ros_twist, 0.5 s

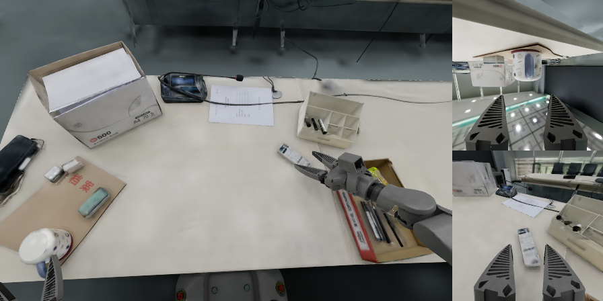R 629 -299 62, 66 40 -64, 51 -86 0, 86. L 323 560 134, 90 43 7, -43 90 0, 119. Camera 365 63 760, 42 -7 -91, -6 -100 5

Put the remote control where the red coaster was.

right_twist: {linear: {x: 0.025, y: 0.018, z: -0.030}, angular: {x: 0.00, y: 0.00, z: 0.00}}
right_gripper: {position: 0.087}
left_twist: {linear: {x: 0.000, y: 0.000, z: 0.000}, angular: {x: 0.00, y: 0.00, z: 0.00}}
left_gripper: {position: 0.120}
